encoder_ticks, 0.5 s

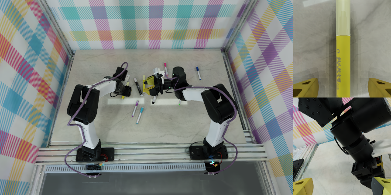R joints 28 106 53 44 -65 9, 318 26 190, -3 100 -7, 96 1 -28, 57. L joints -21 106 65 -27 -2 -6, 382 166 30, 35 -10 -93, -25 -97 0, 48. Camera -188 32 982, 48 -1 -88, -2 -100 0
2363,3253,2650,2552,1310,2149,57,1811,3254,2787,1743,2022,1984,48

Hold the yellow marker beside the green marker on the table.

2363,3253,2662,2542,1299,2142,56,1813,3288,2766,1781,2024,1986,48
